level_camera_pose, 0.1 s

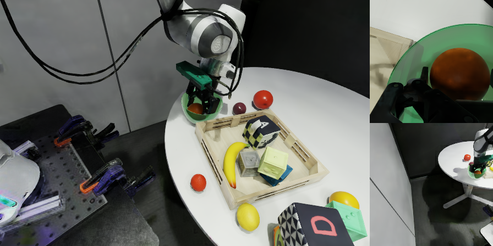R 62 464 518, -22 96 -14, -54 0 84, 81. Camera 500, 3 71 70, 100 -5 0
R515616380478596486446500584081

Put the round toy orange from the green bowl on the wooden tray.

R516616380478596486446500584077
